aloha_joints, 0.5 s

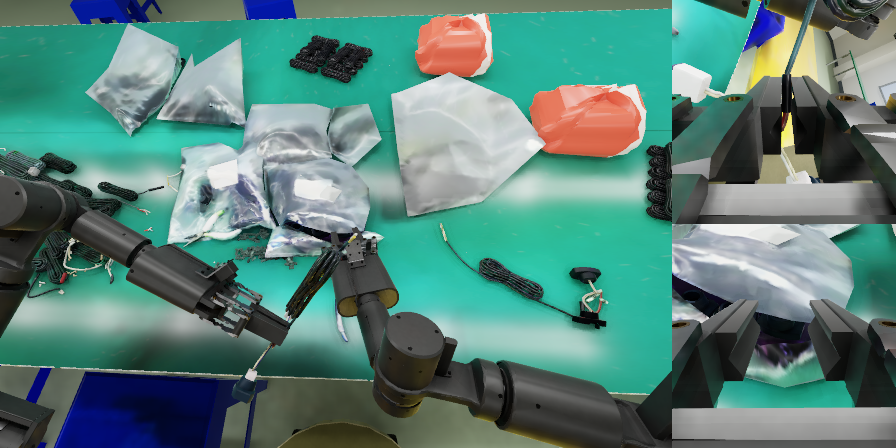R joints -32 96 6 -74 -1 68 76, 593 -5 69, 84 21 -50, 24 -97 0, 33. L joints -127 -81 117 -80 -94 94 11, 378 87 188, -37 -86 -34, -58 -7 81, 6. Camera 297 -23 635, 50 6 -86, 4 -100 -4
[-2.224, -1.419, 2.042, -1.393, -1.646, 1.643, 0.193, 0.08, -0.564, 1.670, 0.113, -1.300, -0.012, 1.186, 1.333, 0.43]

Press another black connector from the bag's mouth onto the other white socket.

[-2.170, -1.382, 2.009, -1.460, -1.675, 1.615, -0.105, 0.00, -0.564, 1.670, 0.113, -1.300, -0.012, 1.186, 1.333, 0.45]
